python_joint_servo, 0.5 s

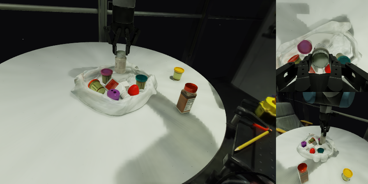R joints -192 -57 86 -119 -90 28, 687 -14 151, 0 0 -100, -65 -76 0, 36. Camera 299 457 383, 42 -70 -57, -80 -58 12
arm.servo_j([-3.357, -0.988, 1.505, -2.085, -1.574, 0.486])
arm.gripper.move(0.036)

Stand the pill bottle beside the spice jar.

arm.servo_j([-3.372, -1.215, 1.793, -2.144, -1.573, 0.693])
arm.gripper.move(0.000)
